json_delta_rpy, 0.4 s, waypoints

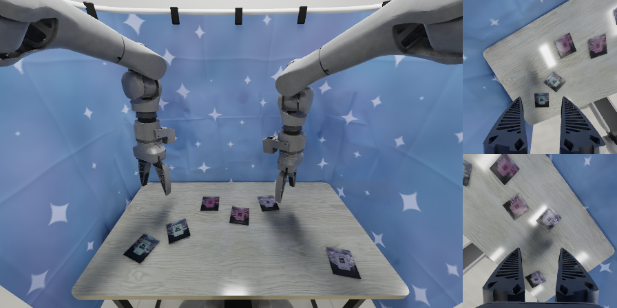R 363 -184 153, -5 -7 -100, 74 -67 1, 101. L 346 290 192, -14 7 -99, -43 -90 0, 101. Base. Camera -119 23 596, 86 -1 -50, -1 -100 0

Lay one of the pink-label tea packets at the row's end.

{"right": {"position": {"x": 14.7, "y": 122.9, "z": -56.8}, "rotation": {"roll": 2.3, "pitch": -2.2, "yaw": 25.8}, "grip": 0.84}, "left": {"position": {"x": 0.1, "y": 0.2, "z": 0.1}}}
